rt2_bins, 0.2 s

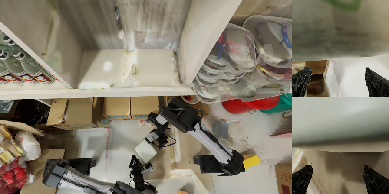R 115 -81 90, -62 20 -76, 71 56 -43, 80. L 22 62 86, 91 18 -38, -33 -25 -91, 84. Camera 51 6 1038, 40 -2 -92, -3 -100 1

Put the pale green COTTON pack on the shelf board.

0 128 130 128 129 127 127 36 129 127 128 128 129 127 30
